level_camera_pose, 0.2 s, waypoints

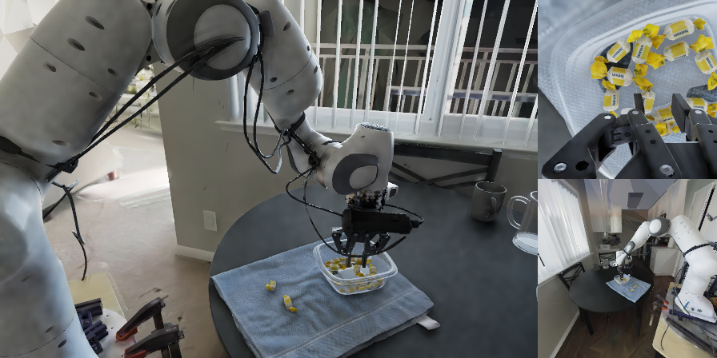R 214 553 721, -1 100 0, -100 -1 7, 30. Camera 602, 0 42 91, 100 0 0
R553638430499600500400499507030

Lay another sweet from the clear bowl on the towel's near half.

R555640431500600500400500508031
